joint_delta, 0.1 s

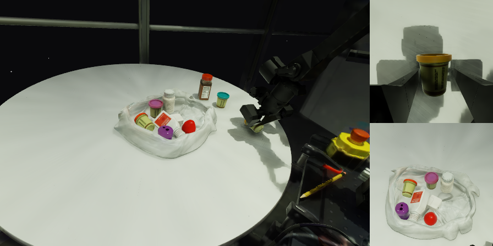R joints -30 111 51 -12 0 1, 313 -183 24, 26 -16 -95, -51 -86 1, 56. Camera 219 453 398, 43 -70 -58, -80 -59 12

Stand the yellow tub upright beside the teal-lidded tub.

R498589681253500498501
